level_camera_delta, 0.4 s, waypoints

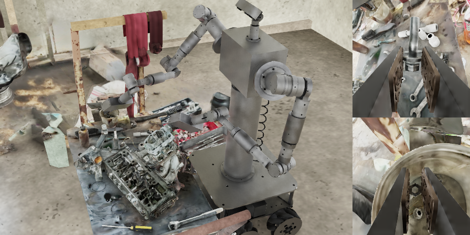R -388 1219 1842, -61 68 41, 73 27 63, 11. L -26 1165 1618, -62 58 53, 77 58 27, 16. Camera 1317, 0 56 83, 100 0 0

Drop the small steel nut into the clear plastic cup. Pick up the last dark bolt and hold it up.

R512481494501499499518 L500500500500500500484
